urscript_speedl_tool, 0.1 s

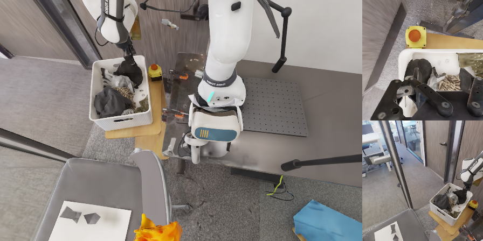R -239 681 639, 21 98 4, 17 1 -99, 79. Camera 935, 0 92 40, 100 0 0

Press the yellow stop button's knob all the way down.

speedl(in_tool([0.003, 0.001, 0.002, 0.00, 0.00, 0.00]), a=5)
rq_move(24)
